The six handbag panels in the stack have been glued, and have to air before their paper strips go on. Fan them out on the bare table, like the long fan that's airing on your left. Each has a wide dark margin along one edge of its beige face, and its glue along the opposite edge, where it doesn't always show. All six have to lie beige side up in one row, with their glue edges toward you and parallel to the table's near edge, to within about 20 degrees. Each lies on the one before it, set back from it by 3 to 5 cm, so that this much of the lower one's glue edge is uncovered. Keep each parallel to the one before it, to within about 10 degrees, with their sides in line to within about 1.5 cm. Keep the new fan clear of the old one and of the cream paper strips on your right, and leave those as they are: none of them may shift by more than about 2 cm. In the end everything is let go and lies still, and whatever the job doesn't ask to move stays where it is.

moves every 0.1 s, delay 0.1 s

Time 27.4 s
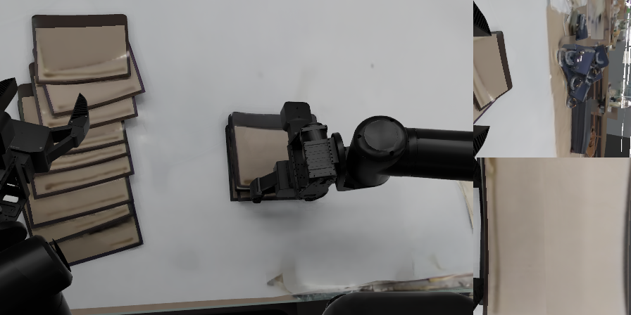C570 R566720300502599489600499507094e642630289 L462668332517529594598497483095e480694216

R500500510
R500499508
R500498508
R500496505500501499500
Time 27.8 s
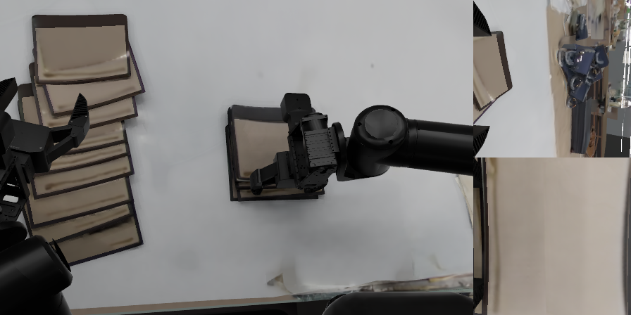C570 R566719304501599489600500508094e642629290 L462668332517529594598497483095e480694216

R500496499
R499497503e499504500
R500499509e497505501
R500501513
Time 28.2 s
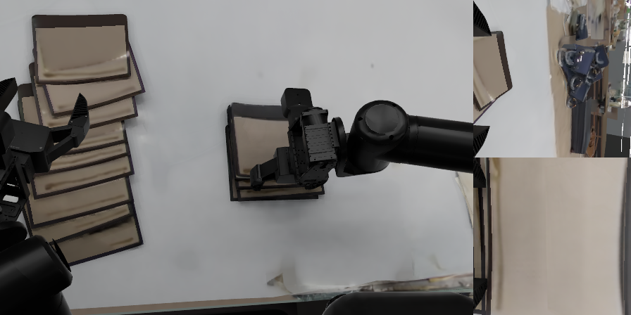C570 R565718306502599489600499507094e641629290 L462668332517529594598497483095e480694216

R499500514
R499500513
R500499513501500499500
R500499512
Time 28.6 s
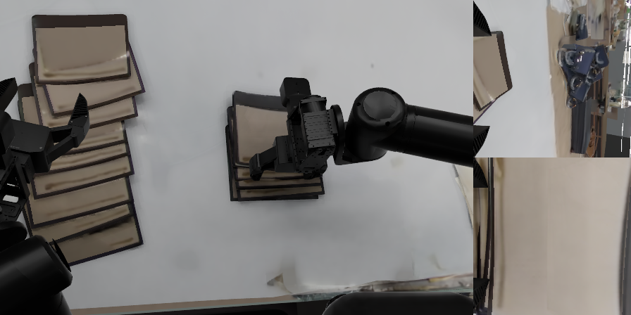C570 R565718311502599489600499507094e639630291 L462668332517529594598497483095e480694216

R500498511
R500499510
R500499509
R500496502
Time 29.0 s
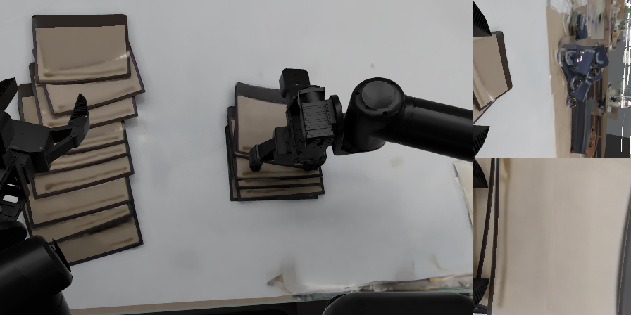C570 R565717314502599490600498507094e637629291 L462668332517529594598497483095e480694216

R500492497500500502500
R500494494
R501498494
R501500493
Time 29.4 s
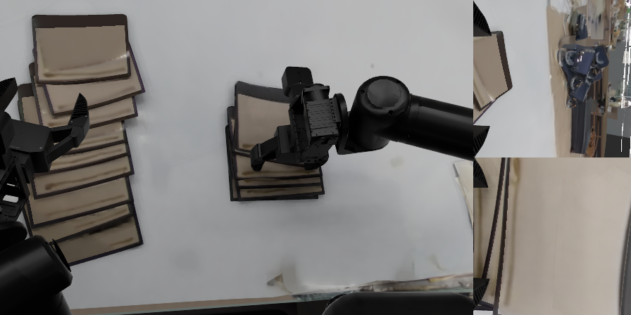C570 R564715313501599490600500507094e639629291 L462668332517529594598497483095e480694216

R501500494
R501500494e503505498
R502500495e503506498
R501501495
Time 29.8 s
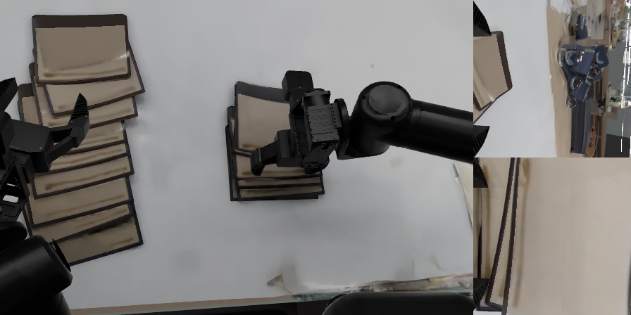C570 R565715311500599490600500507094e640629290 L462668332517529594598497483095e480694216

R501501495
R501501495
R502501496
R502501496
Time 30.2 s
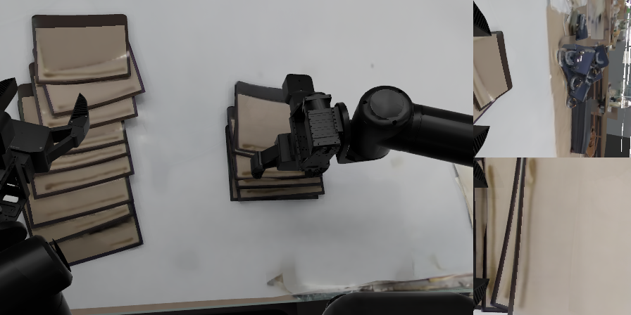C570 R565714310500599490600500507094e641630290 L462668332517529594598497483095e480694216

R502501495
R501501495
R501501495
R502501495
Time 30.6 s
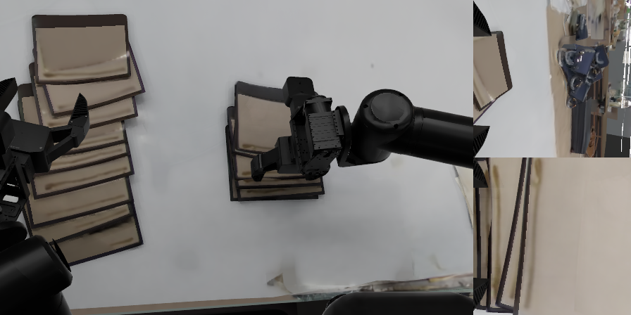C570 R565714308500599490600501507094e642630290 L462668332517529594598497483095e480694216

R502502495
R502502497
R502502498
R502502499
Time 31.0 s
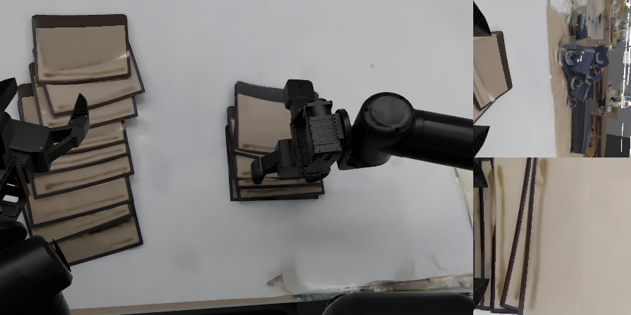C570 R565714307500599490600500507094e642630289 L462668332517529594598497483095e480694216

R502502499
R502501499
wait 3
R500497504
R500494509
R499491514
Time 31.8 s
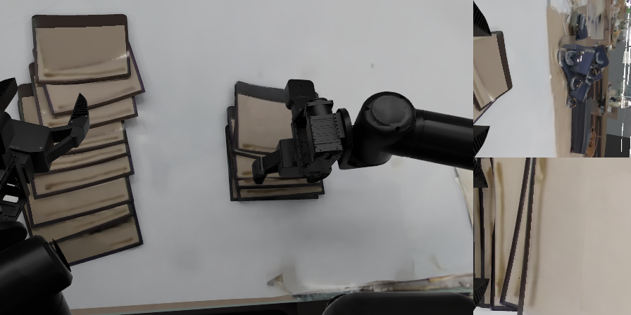C570 R566714308501599489600500507094e642629290 L462668332517529594598497483095e480694216

R497489515
R497489515
R497492510
R500495511
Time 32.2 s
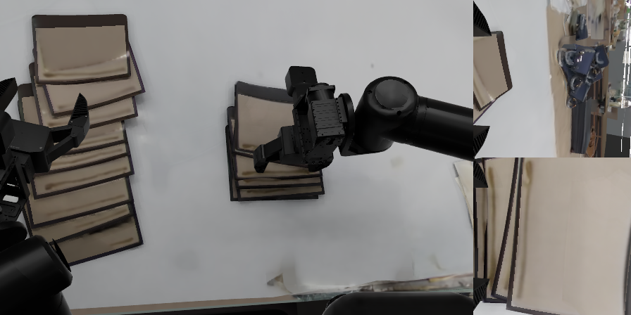C570 R565711313501599489600500507094e641628290 L462668332517529594598497483095e480694216

R502497513501500502500
R504497516502501504500
R505497516503501504500
R506498516502501503500
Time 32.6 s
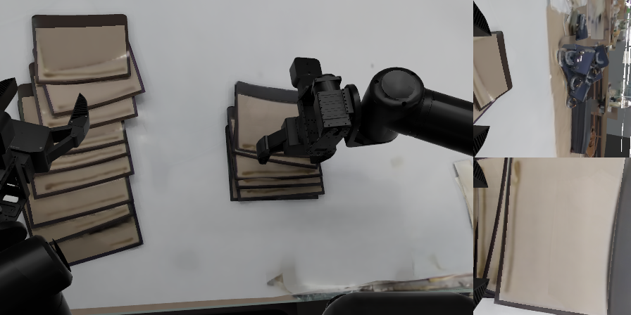C570 R567711317498600491600503507094e641628290 L462668332517529594598497483095e480694216

R504498515502500503500
R504498514502501503500
R504497513502501503500
R505497514502500503500
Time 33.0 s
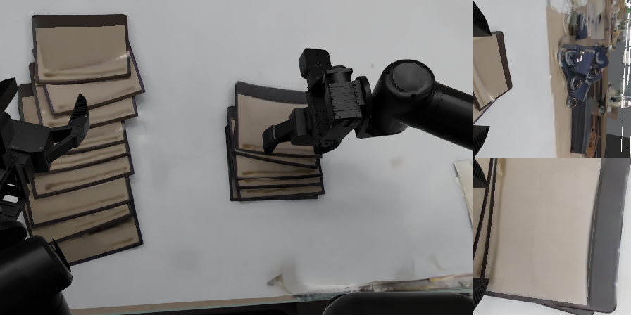C570 R569710323494600493600507507094e643627289 L462668332517529594598497483095e480694216

R505498515502500503500
R505498516502501503500
R505498516502501503500
R506498516502501503500
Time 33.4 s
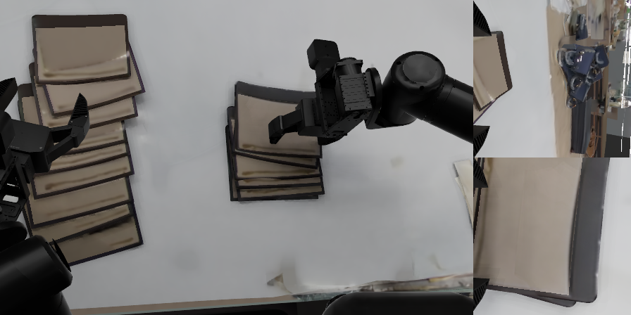C570 R571710328490599496599511507094e644628289 L462668332517529594598497483095e480694216

R505498513502501503500
R504498513502501503500e502508498
R504498514501500503500e501509498
R505498515501501503500
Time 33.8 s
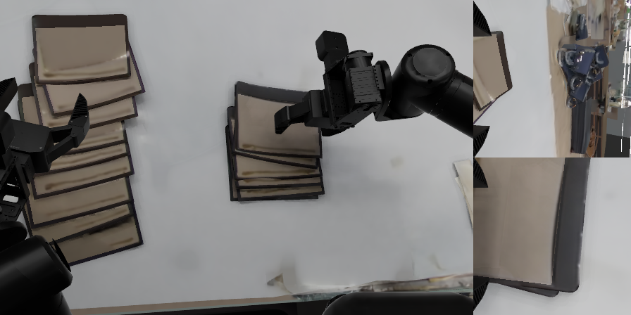C570 R573710333486599498599514507094e645629288 L462668332517529594598497483095e480694216

R505498516502501503500
R504498514502500503500
R504498513502500503500
R503497512502500503500
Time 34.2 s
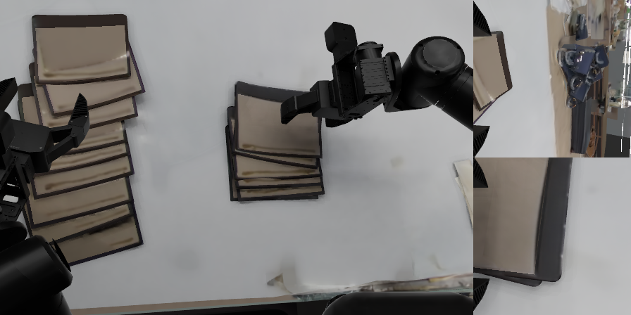C570 R576710339482598500598518507094e644630288 L462668332517529594598497483095e480694216

R501498508
R502498508501501502500
R501498508
R502498509501500502500
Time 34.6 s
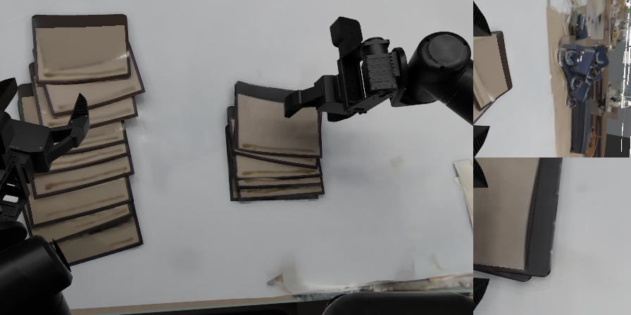C570 R577709342480598501598520506094e644630288 L462668332517529594598497483095e480694216

R501498509
R501498508501500502500
R500498507e500505499
R501498507501501501500
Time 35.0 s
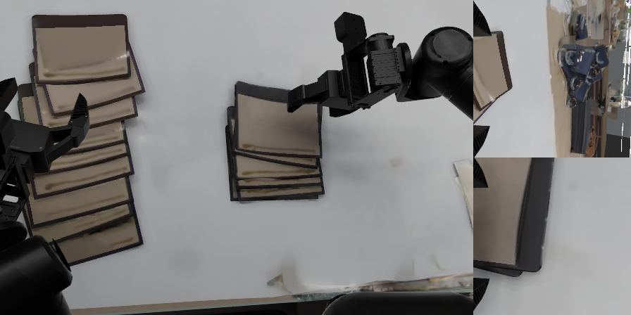C570 R578709345478598502597522507094e644630289 L462668332517529594598497483095e480694216

R499498506501501502500
R499498505
R500498505
R500498504501500501500
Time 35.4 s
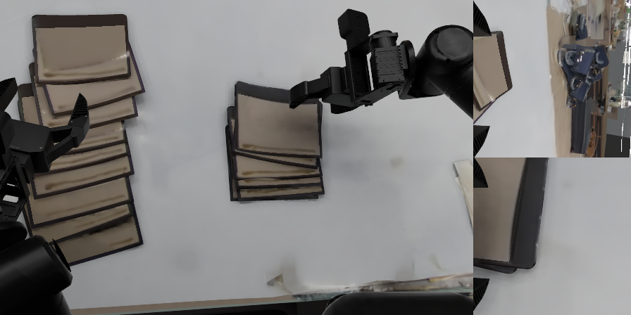C570 R579709346477597503597523506094e644631288 L462668332517529594598497483095e480694216

R499498504
R500498504
R501498505501500501500
R499498505
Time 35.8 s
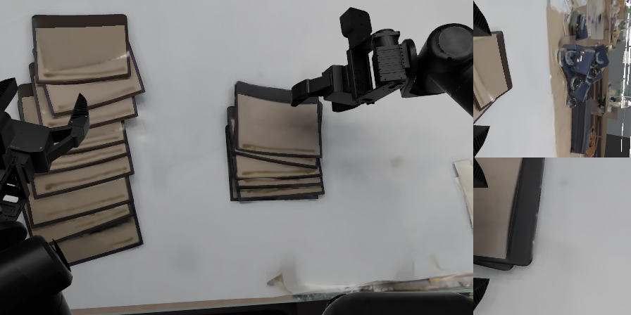C570 R579709348476597504597523506094e643631289 L462668332517529594598497483095e480694216

R499498505501500502500
R499498505
R500498504
R500498504
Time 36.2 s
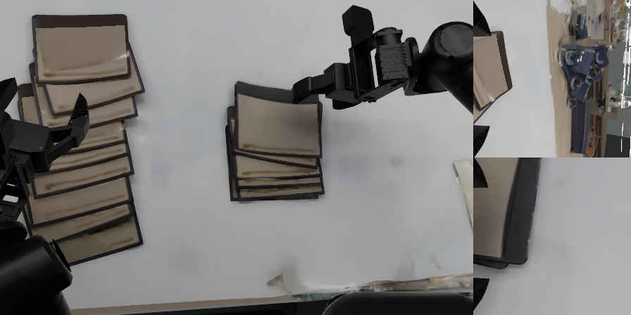C570 R580709349475597504597525506094e643631289 L462668332517529594598497483095e480694216

R499497504
R498497503
R497497502
R497498501
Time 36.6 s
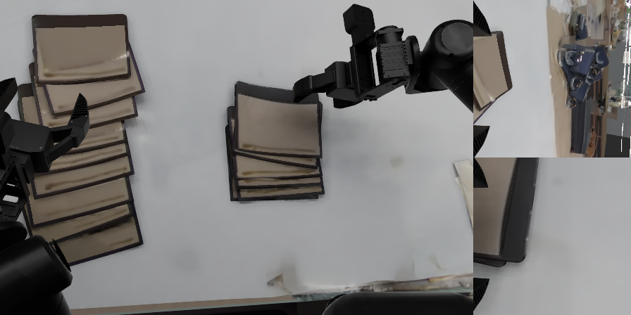C570 R580709350475597504597525506094e643631289 L462668332517529594598497483095e480694216

R498498501
R498498501
R498498501
R498498501
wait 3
